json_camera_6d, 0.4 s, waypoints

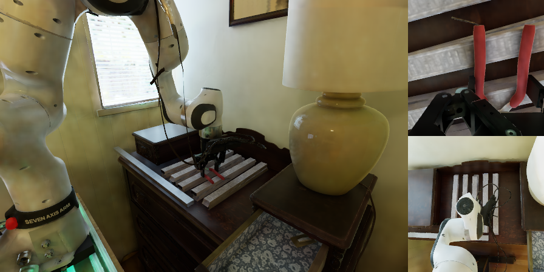R 23 153 830, -1 93 38, -86 18 -47, 63. Camera 463, -1 -94 -35
{"arm": {"position": [0.023, 0.153, 0.830], "rotation": [0.504, 0.330, -0.798, -0.863, 0.183, -0.470], "gripper": 0.063}}

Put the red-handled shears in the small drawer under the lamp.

{"arm": {"position": [0.003, 0.123, 0.731], "rotation": [0.191, 0.330, -0.924, -0.982, 0.070, -0.178], "gripper": 0.023}}
